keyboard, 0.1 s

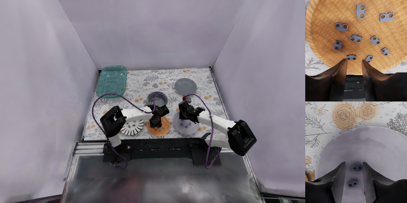R 211 896 405, -4 83 55, 100 6 -2, 29. L 5 903 320, 4 98 17, 100 -4 4, 26. Camera 941, -2 86 51, 100 2 0

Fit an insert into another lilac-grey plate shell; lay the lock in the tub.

R> x1 L> x1
